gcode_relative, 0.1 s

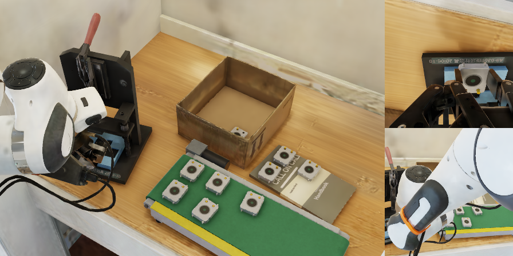R 537 199 86, 27 9 -96, -32 95 0, 37. Camera 149 -369 899, 54 40 -74, 59 -81 0

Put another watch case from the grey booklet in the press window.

G91 G1 X5.9 Y2.7 Z-3.6 A-0.1 B0.0 C0.1 S19.9
